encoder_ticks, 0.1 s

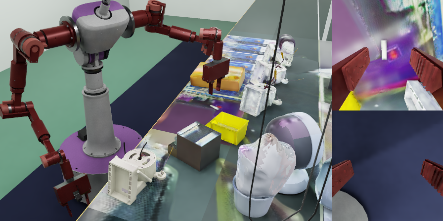R joints 118 -76 -87 -76 17 52 -7, 441 -410 -382, 32 -1 -95, -1 -100 1, 92. L joints -20 55 -21 -92 -79 104 125, 629 348 93, -1 0 -100, -2 100 0, 53. Base. Camera 1588 -878 849, -64 59 -50, 68 74 0
3389,1185,1057,1179,2244,2644,1969,92,1815,2677,1804,1006,1152,3229,3474,53,0,0,2048

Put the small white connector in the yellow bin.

3389,1185,1057,1179,2244,2644,1969,92,1835,2701,1828,1034,1178,3193,3482,53,0,0,2047
